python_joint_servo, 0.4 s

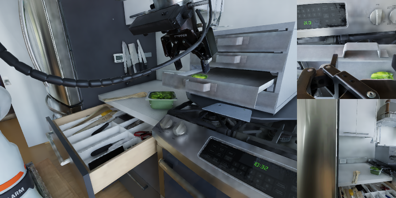R joints -19 -22 -16 -133 7 133 -30, 447 -287 263, 37 -6 -93, 17 99 0, 88. Camera 60 -500 339, 66 67 -33, 69 -72 -7
arm.servo_j([-0.340, -0.380, -0.278, -2.316, 0.125, 2.316, -0.524])
arm.gripper.move(0.088)

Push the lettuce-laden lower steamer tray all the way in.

arm.servo_j([-0.335, -0.367, -0.290, -2.417, 0.144, 2.420, -0.561])
